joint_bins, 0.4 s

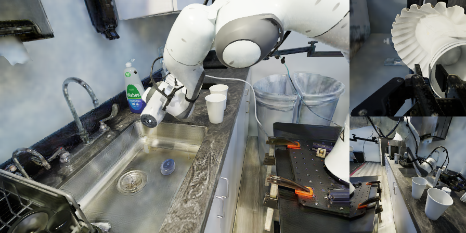R joints 23 63 -38 -89 -75 121 53, 692 -313 238, 16 -99 -1, 0 1 -100, 27. Camera 275 538 569, 39 -80 -46, -92 -37 -14

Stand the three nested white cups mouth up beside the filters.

127 130 127 130 127 128 128 76
